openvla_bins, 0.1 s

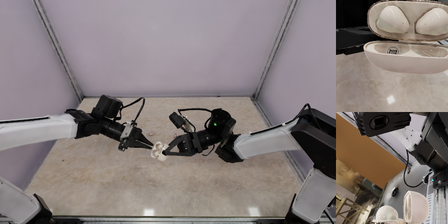R -1 121 521, -92 24 -32, -26 22 94, 23. L -66 115 583, 90 42 9, -36 85 -39, 7. Camera 674, -2 -75 -67

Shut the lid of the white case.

128 128 128 129 128 128 0 128 128 128 128 128 128 16
